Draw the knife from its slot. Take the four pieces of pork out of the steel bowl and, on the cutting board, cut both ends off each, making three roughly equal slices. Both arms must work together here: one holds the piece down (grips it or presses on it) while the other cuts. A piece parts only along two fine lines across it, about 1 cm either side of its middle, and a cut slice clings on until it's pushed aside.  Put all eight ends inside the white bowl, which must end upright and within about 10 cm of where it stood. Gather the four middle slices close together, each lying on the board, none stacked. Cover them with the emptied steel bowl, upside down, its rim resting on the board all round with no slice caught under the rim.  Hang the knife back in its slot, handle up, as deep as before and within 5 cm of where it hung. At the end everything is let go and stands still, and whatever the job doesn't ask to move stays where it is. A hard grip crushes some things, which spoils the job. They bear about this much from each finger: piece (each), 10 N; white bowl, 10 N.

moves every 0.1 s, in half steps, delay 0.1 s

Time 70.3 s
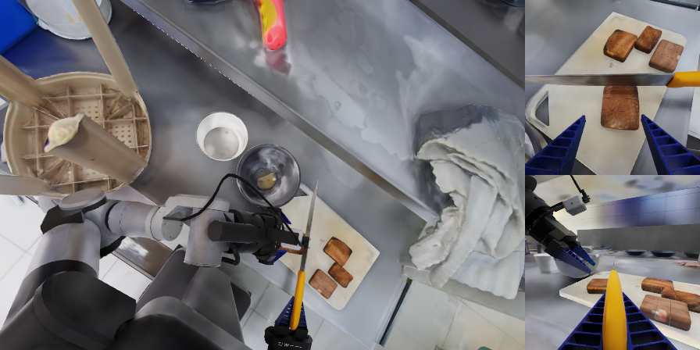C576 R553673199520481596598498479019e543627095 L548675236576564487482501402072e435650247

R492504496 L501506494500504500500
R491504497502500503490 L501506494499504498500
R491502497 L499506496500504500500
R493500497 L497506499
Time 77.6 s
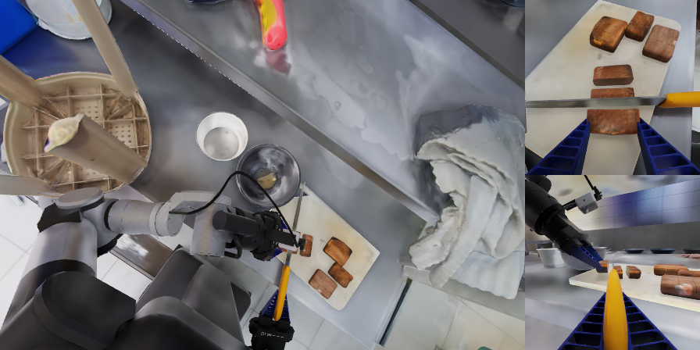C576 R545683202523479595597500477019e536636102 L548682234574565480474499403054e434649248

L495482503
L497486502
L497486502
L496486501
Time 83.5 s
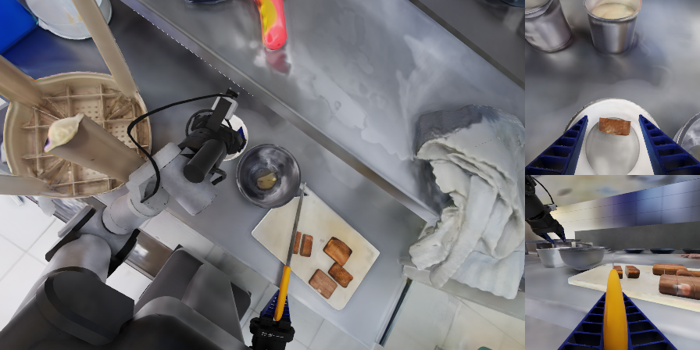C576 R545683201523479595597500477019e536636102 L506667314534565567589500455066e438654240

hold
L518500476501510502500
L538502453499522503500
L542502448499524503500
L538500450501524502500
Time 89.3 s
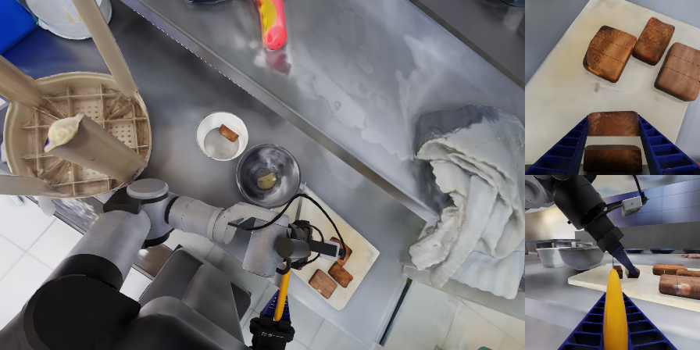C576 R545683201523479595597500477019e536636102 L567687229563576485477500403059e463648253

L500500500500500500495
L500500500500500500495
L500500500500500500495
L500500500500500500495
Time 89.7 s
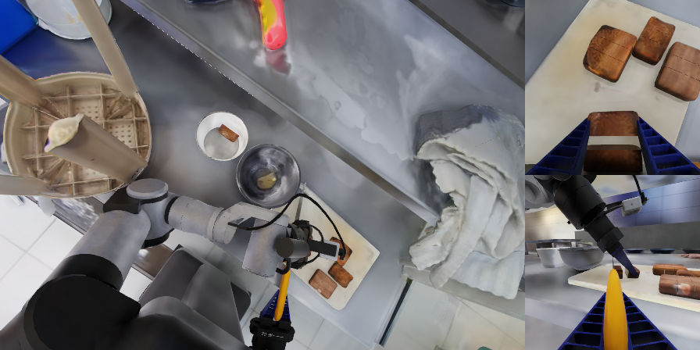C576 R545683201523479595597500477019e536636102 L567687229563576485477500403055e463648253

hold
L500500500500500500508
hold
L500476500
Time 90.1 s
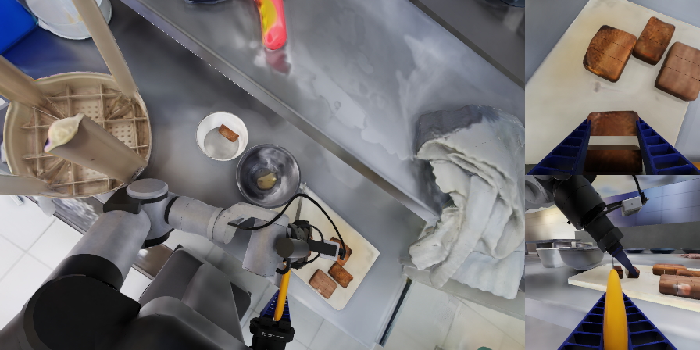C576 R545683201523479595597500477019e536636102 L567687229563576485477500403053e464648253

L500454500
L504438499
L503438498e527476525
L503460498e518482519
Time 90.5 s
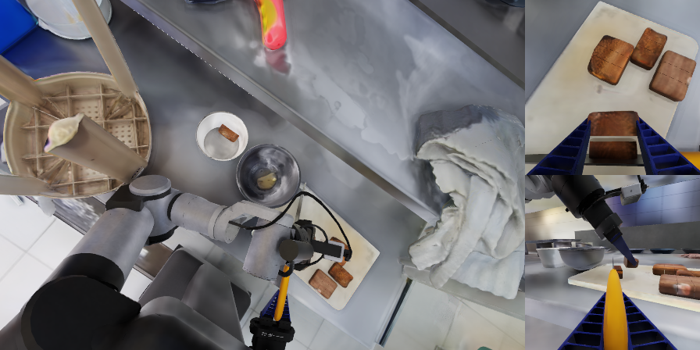C576 R545683201523479595597500477019e536636102 L566679229562577485477499403053e466646255

L502486503
hold
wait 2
L518496526498490489500
L536494550494480477500
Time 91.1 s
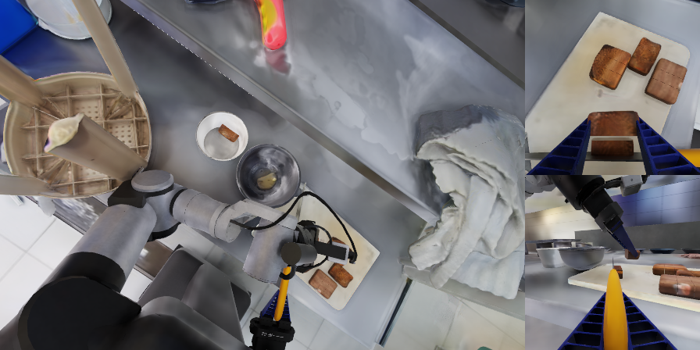C576 R545683201523479595597500477019e536636102 L567675230564575485478500402053e467645257

L524500542494484485500
L515498543494482485500
L523486559494476477500
L511494541495484486500
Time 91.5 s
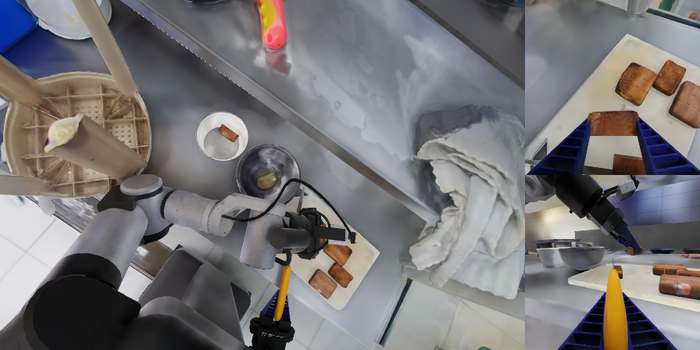C576 R545683201523479595597500477019e536636102 L573673240576565493491499400053e461647255

R515500497500502500490 L496490541498482487500
R532498493500506500490 L490480557498474479500
R530498494 L490486543497482485500
R527498496502504499490 L481486540498484489500
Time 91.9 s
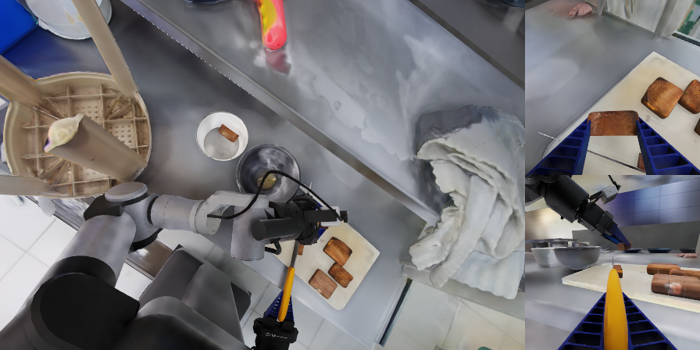C576 R549684201525480595597500475019e537636102 L573671250583555504506497400053e454650251

R531496496503506501490 L470478552500478486500
R531496496 L469482550501478487500
R528496495502504499490 L463486545499478488500
R533494495502506499490 L456484549499476488500
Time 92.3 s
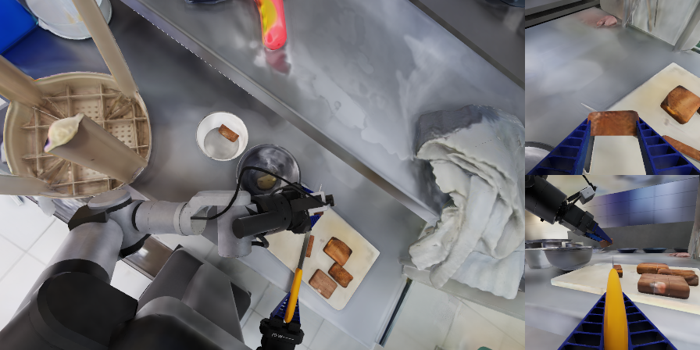C576 R554684199528480594596501472019e538635102 L567667260586548516520497402053e446652246

R534494496 L452490550499476491500
R519496499 L450492548500476493500
R507496503 L448496548501474494500
R502496503 L447496546499474496500
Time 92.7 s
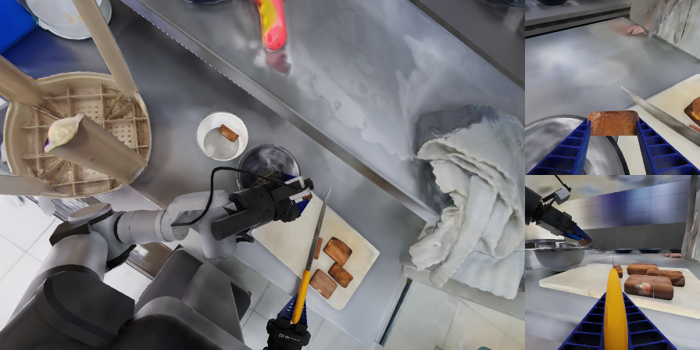C576 R559684198530480593595500469019e539635101 L557666271585543532537495407053e438654239

R499484503 L449496542498474497500
R495470503 L445496544499472498500
R494466502 L448498538498474501500
R504466495500506500490 L446496539498476504500
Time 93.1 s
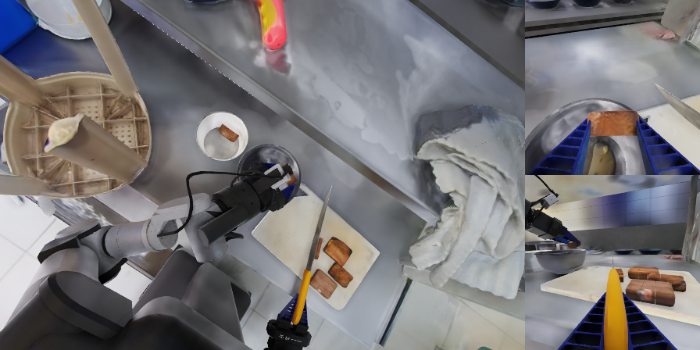C576 R558680199530479593595501469019e538633100 L546665280577542548554495416053e433655231

R512464489502508499490 L443492541498474504500
R515466487502508499490 L445492540498474504500e504506478
R523478480502514499490 L445494537496476505500
R530488473500520500490 L443494541496476508500
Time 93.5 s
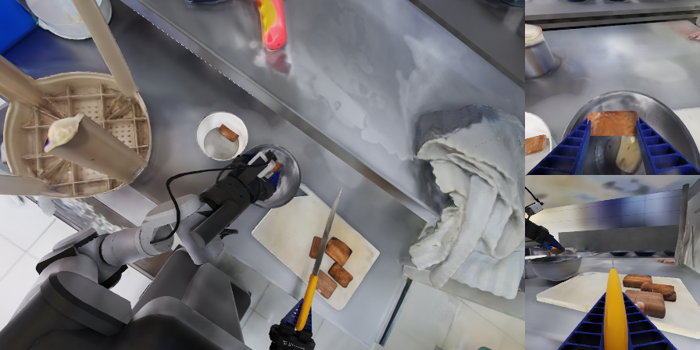C576 R561675196535479591593500464019e536629097 L534665288566546560569496428053e433656227

R534494468500520500490 L442494542496476508500
R523494480502512499490 L465492526499486503500
R523494480502514499490 L466496528497488502500
R528494474502518499490 L450502536492484506500e496494527
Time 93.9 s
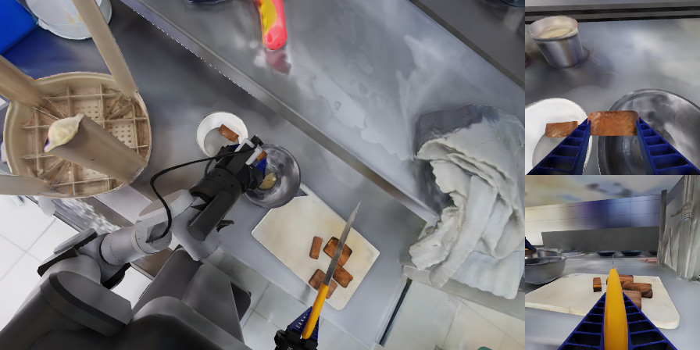C576 R566674191545480587589500454019e532627096 L524664295555550567578498438053e434656227

R532494469502520499490 L439500546491480508500e496492534
R523496480500514500490 L463496530496488505500
R521496478500514500490 L465500531493490504500
R528494474502518499490 L453510537488486508500
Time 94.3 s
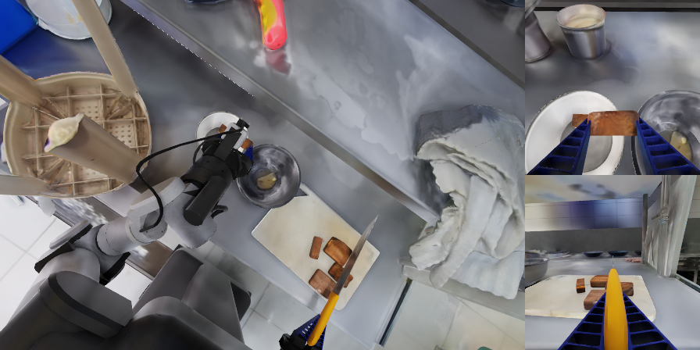C576 R571673186555480581583501444019e528626096 L515665302545557569584499446053e433655232

R532494469502520499490e467496508 L442508549490482510500
R521496478500514500490e473496506 L464504532493490504500
R509498492 L480528521488494508500
R503496501 L488558515477496513500
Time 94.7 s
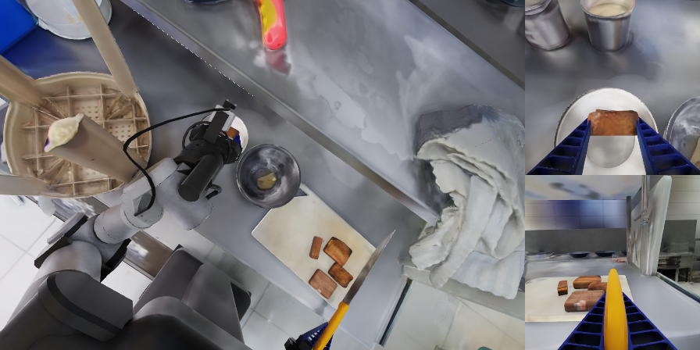C576 R576673181563480575577501436019e524625097 L506668309536564568589500454053e434654237

R501496502 L492544513482498510500
R501496502 L494540506491498504500
R501496502 L496554498493500504500
L498542494493500504514
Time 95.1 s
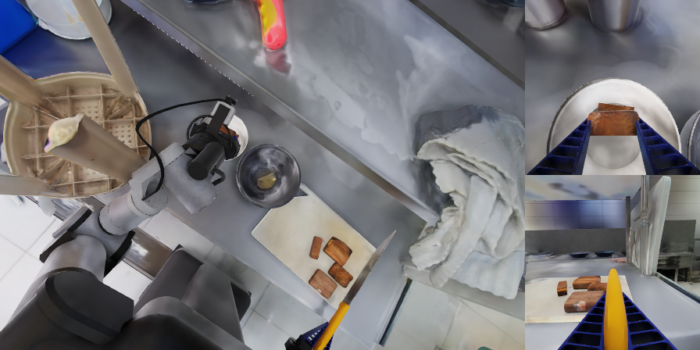C576 R576673181563480575576501436019e524625097 L504678311531573561589500455053e436654239

L499514496497500502513
L502500499499500498508
hold
hold
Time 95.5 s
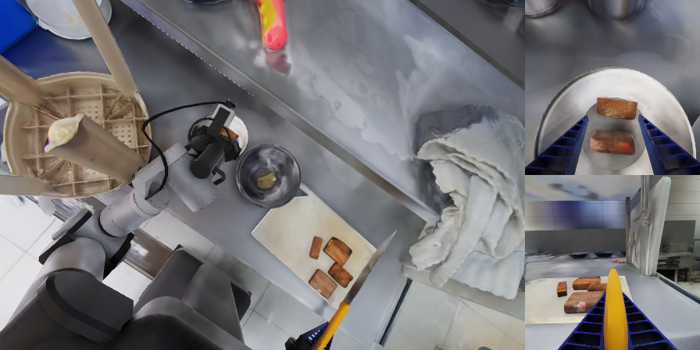C576 R576673181563480575576501435019e524625097 L504681310530574560590500455066e435654238

hold
L503476501503500498500
L502456503508500497500
L504450507509500496500
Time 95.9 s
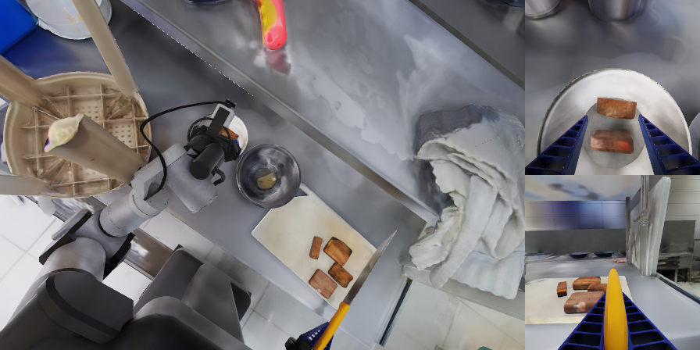C576 R576673181563480575576501435019e524625097 L504679310530574561590500455066e435654238

L502470506
L499476503505500497500
L498474501507500496500
L497476499508500497500
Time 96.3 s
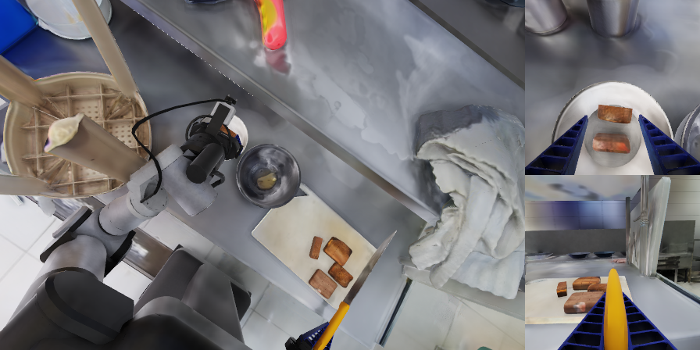C576 R576673181563480575576501435019e524625097 L505672311532570564589500455066e436654239

L497480499508500497500
L499484498505500497500
L500488500503500498500
L500486500503500498500
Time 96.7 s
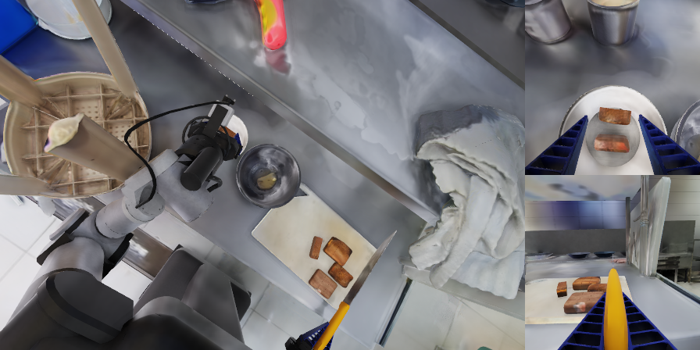C576 R576673181563480575576501435019e524625097 L504669310534567566589500455066e435654238

L498486501506500498500
L498488501
L499494498
hold
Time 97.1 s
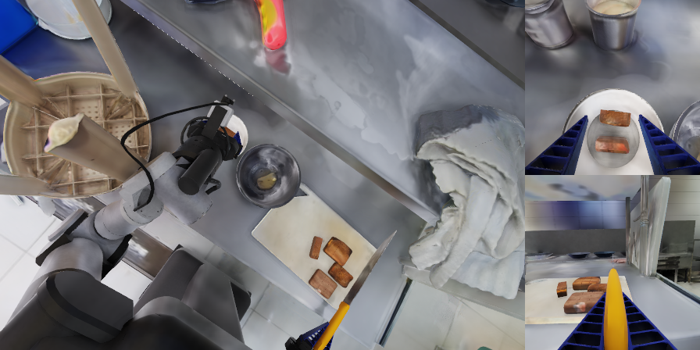C576 R576673181563480575576501435019e524625097 L504667311534565568589500455066e434654238

hold
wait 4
L525502483500510500500
L551504465499522498500
L562502460501526497500
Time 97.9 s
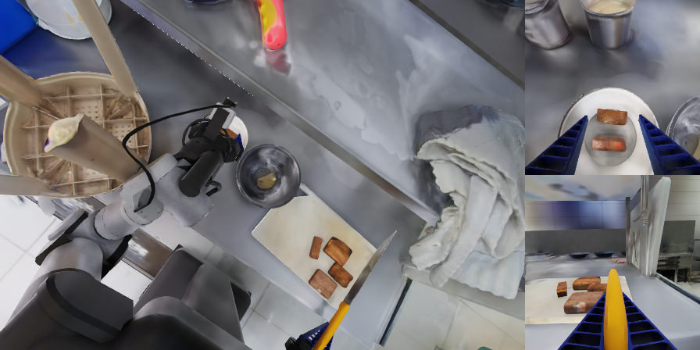C576 R576673181563480575576501435019e524625097 L507667308537565566587500451066e434654238

L559500462502526499500
L561502458500528500500
L558500461500526500500
L555500460498524501500
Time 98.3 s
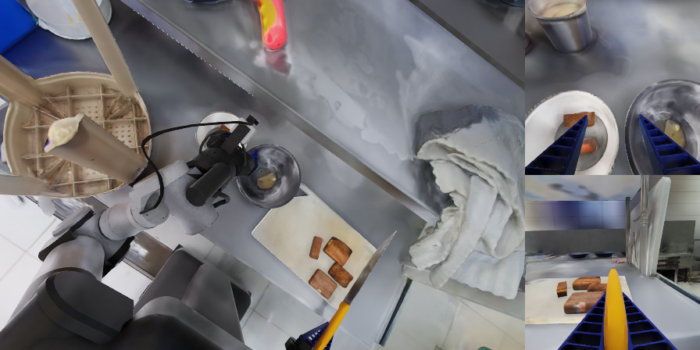C576 R576673181563480575576501435019e524625097 L519667300550564558576499435066e436654239

L557498456498526501500
L556498457499526503500
L554500459498524501500
L556500455498526501500
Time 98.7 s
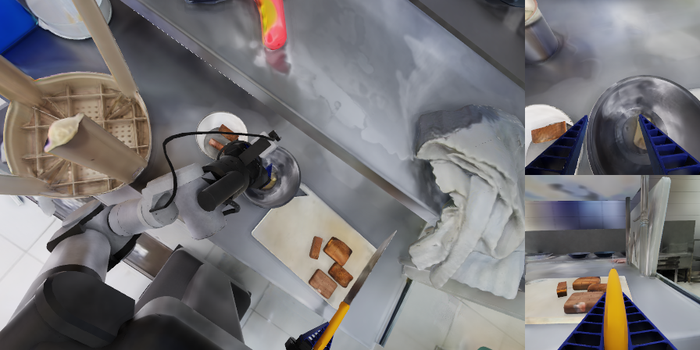C576 R576673181563480575576501435019e524625097 L531667291559566547563499423066e439653243

L555498456498526501500
L555496453498526501500
L556498450497526499500
L554500451497524499500
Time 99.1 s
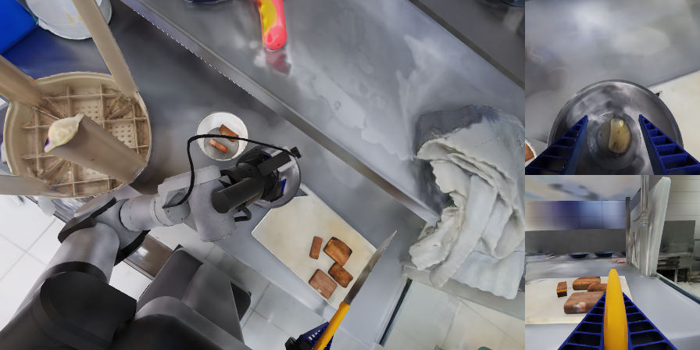C576 R576673181563480575576501435019e524625097 L541667281566567535548499412066e445652246

L553500454500526500500
L556502450499528498500
L550502456499524498500
L550504456500526500505
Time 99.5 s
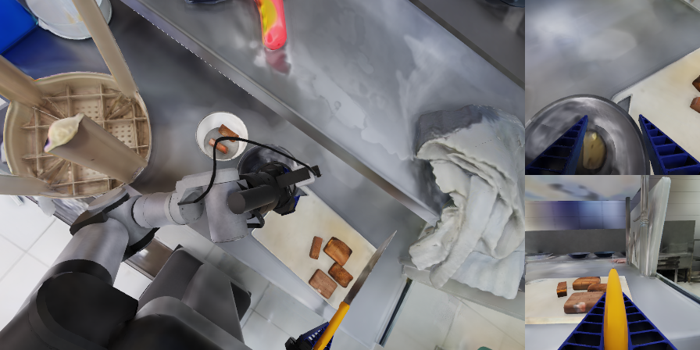C576 R576673181563480575576501435019e524625097 L552667271571567521531498405066e450652248

L554504451500532500505
L541502465499524498500
L541504468500524500500
L550506456500534500500
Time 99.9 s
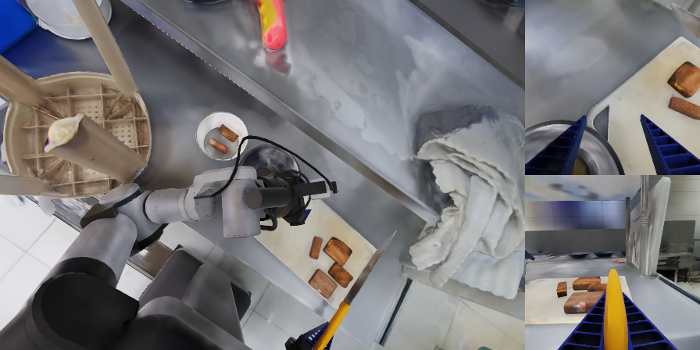C576 R576673181563480575576501435019e524625097 L561668263574567507512497401070e456650251

L553504454500538500500
L548508460499536503500
L544508458499536503500e540470531
L541508458501536502500e541468528
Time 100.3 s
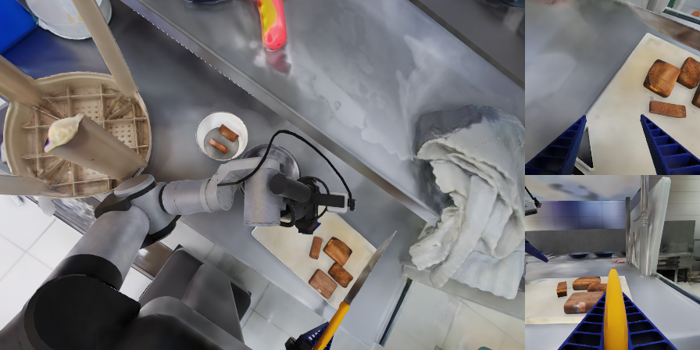C576 R576673181563480575576501435019e524625097 L571669253572568486484497401070e463646256

L537514458504536502500
L537516451502536503500
L533516446501536502500
L528514452503530501500
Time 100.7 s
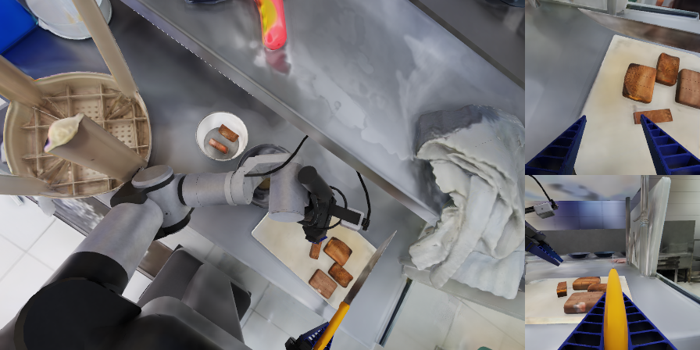C576 R576673181563480575576501435019e524625097 L578672243565569469458498409070e472641259

L522512461501522502500
L518508466500518500500e524478510
L515510473502514499500e517478515
L510510483504510499500
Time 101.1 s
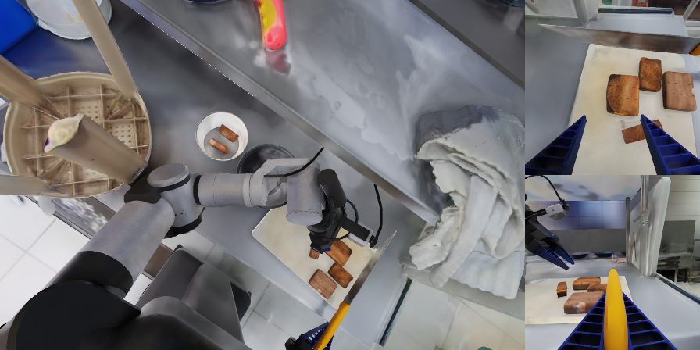C576 R576673181563480575576501435019e524625097 L582674235559569459444498417070e479638260

L509508484503508501500
L509504484500508500500
L508502483500508500500
L507504486500506500500e510482510
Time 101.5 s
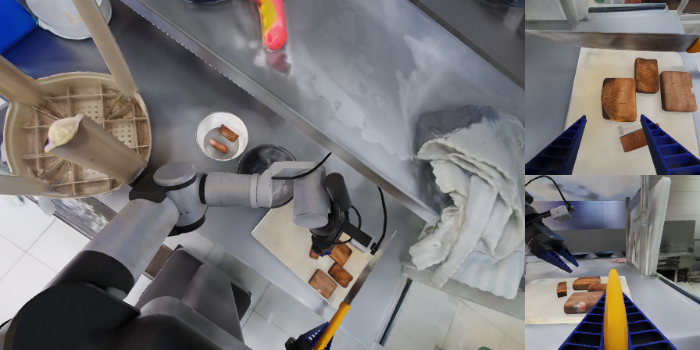C576 R576673181563480575576501435019e524625097 L583675232556570457440499420070e481635260

L507504486500506500500e509480513
L506506494503506501500
L506502494
L504500495
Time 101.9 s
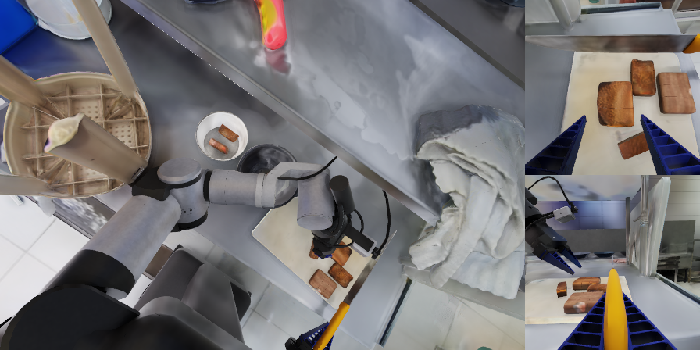C576 R576673181563480575576501435019e524625097 L584676230554571455436499423070e483633261

hold
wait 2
L504526492
L507552486
L502544489
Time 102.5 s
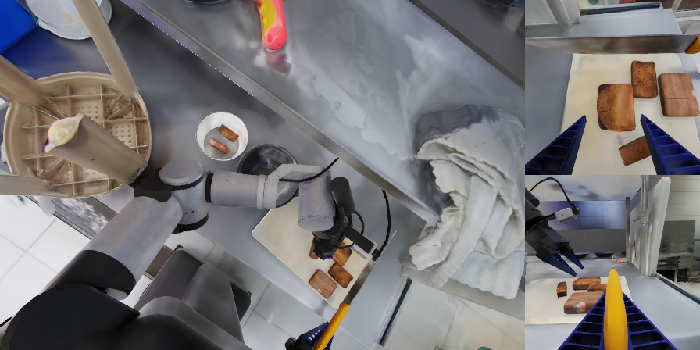C576 R576673181563480575576501435019e524625097 L586679229555570454436500423070e483634261

L499532496
L501532502e496498505
L497526499500498500495e494496506
L497510507503498501495
